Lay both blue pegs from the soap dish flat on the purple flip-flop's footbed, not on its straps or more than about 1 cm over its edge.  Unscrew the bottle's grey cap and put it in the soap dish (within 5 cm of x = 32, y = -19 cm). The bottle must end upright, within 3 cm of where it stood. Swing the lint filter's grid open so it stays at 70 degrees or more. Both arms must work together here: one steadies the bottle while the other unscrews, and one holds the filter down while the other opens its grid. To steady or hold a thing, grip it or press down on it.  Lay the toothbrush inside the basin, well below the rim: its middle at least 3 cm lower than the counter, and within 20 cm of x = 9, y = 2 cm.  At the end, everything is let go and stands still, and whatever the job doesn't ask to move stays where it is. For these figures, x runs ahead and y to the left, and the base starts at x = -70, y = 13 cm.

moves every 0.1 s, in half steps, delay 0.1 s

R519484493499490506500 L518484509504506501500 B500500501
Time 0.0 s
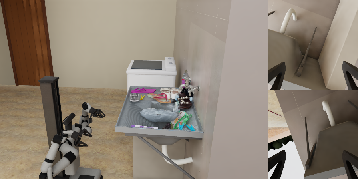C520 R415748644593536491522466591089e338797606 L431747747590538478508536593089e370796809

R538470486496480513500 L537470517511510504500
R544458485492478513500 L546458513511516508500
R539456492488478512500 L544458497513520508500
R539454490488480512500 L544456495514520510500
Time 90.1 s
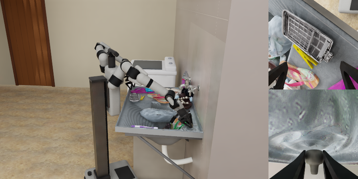C520 R596695602555580474543500590030e499609634 L496678750523582448468557576082e419597811

R500498500500500500514
hold
hold
hold
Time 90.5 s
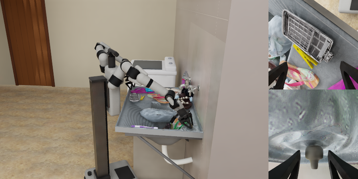C520 R596695602555580474543500590043e498608634 L496678750523582448468557576082e419597811

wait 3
R490478504
R481460509
R460438512499500502500
R449422509
R434442503498498506500
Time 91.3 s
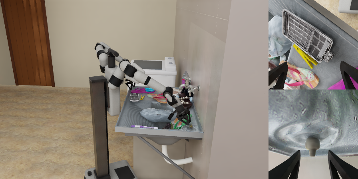C520 R589686605554580474541501591043e491604633 L496678750523582448468557576082e419597811

R427468498497496512500
R427486498497496514500
R428490501497496514500
R427488498497494514500
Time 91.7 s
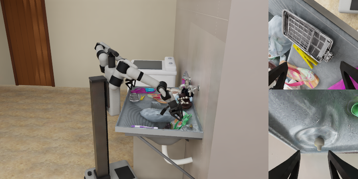C520 R575682606548584475538506592043e479598633 L496678750523582448468557576082e419597811

R426490495495494513500
R424492497497494514500e456472512
R426492502499494513500e457472515
R422498494496494516500
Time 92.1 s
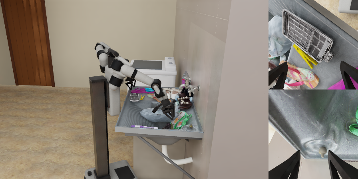C520 R562680607542587475532511594043e470594634 L496678750524582448468557576082e419597811

R417500496496494516500
R422496500498494514500
R426492502498494514500
R426492500497494514500
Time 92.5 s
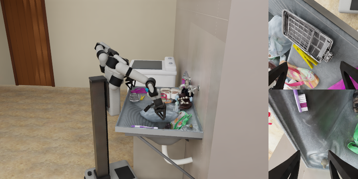C520 R546681606532591474525518595043e462591637 L496678750524582448468557576082e419597811

R425494504497494512500
R424494501497494512500e461478525
R426496502498496510500e463478528
R425504499498498510500
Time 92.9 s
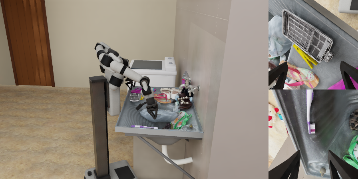C520 R532680607526593474519521596043e454589641 L496678750524582448468557576082e419597811

R437504500499498508500
R452504502
R464502503
R468504504
